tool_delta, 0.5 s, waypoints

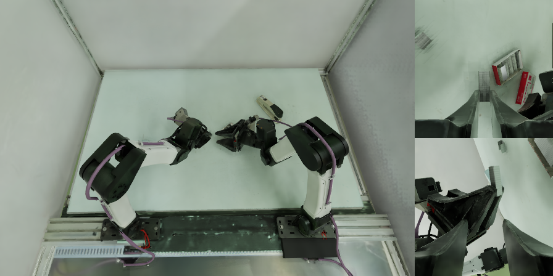R 45 795 439, -85 27 44, 12 93 -35, 41. L -5 814 461, 30 60 74, 70 -67 25, 12. Camera 867, -1 88 48, 100 1 0

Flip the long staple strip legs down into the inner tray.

R500481516510501503501 L506515472474491465496
